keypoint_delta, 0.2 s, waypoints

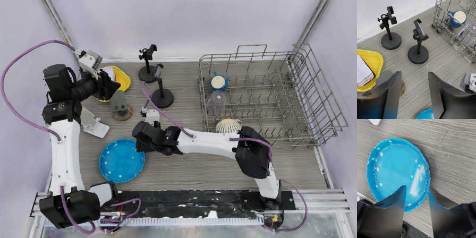R -156 856 377, -48 71 51, 88 37 31, 33. L -237 627 511, 55 27 79, 82 -2 -57, 40. Camera 968, -1 87 50, 100 1 0

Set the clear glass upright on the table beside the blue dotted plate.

R552460534495512476511507500 L500500500496500503504500497
